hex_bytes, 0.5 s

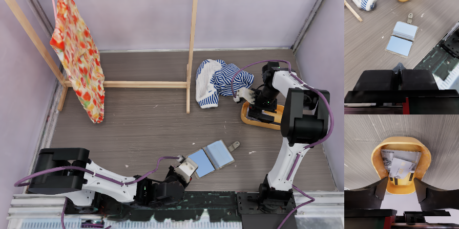R 361 924 526, -6 100 2, 23 -1 97, 80. L 30 902 261, 61 48 63, 72 0 -70, 0. Camera 960, -2 87 50, 100 3 0

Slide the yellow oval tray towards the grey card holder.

8058147FE8107EE7FB0BD800800800800800800FFF
